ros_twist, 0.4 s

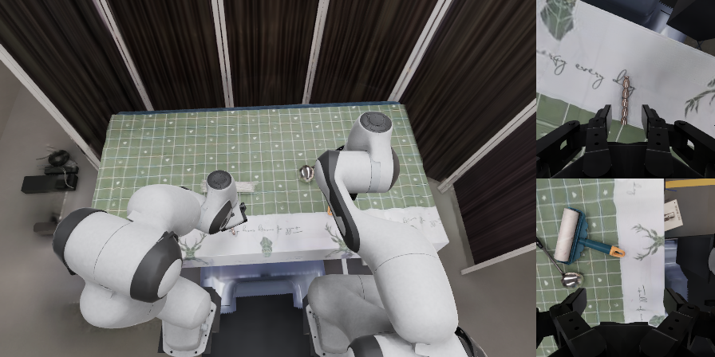R 336 -253 318, 3 -2 -100, -100 0 -3, 85. L 296 125 77, -1 1 -100, -43 90 1, 35. Camera -115 -8 1215, 46 -1 -89, 2 -100 1

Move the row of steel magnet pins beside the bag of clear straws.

right_twist: {linear: {x: 0.000, y: 0.000, z: 0.000}, angular: {x: 0.00, y: 0.00, z: 0.00}}
right_gripper: {position: 0.085}
left_twist: {linear: {x: -0.001, y: -0.002, z: -0.030}, angular: {x: 0.00, y: 0.00, z: -0.10}}
left_gripper: {position: 0.035}
